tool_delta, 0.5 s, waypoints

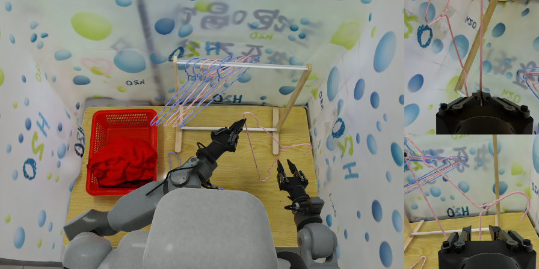R 279 1110 353, -14 43 89, 98 16 8, 35. L 132 974 447, 67 10 74, -71 39 59, 4. Camera 1352, 0 93 38, 100 0 0

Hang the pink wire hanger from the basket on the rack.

R495502527500502501501 L500500500500500500496
